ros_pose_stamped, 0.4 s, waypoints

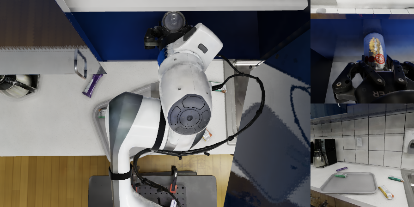R 641 -62 713, 71 2 -70, -3 100 0, 58. Camera 360 -14 1414, 12 -1 -99, 0 -100 1
pose: {position: {x: 0.6411, y: -0.0619, z: 0.7130}, orientation: {x: -0.016, y: 0.922, z: 0.004, w: 0.387}}
gripper: {position: 0.0580}

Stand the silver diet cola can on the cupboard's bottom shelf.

pose: {position: {x: 0.6629, y: -0.0681, z: 0.7092}, orientation: {x: -0.002, y: 0.922, z: 0.004, w: 0.388}}
gripper: {position: 0.0182}
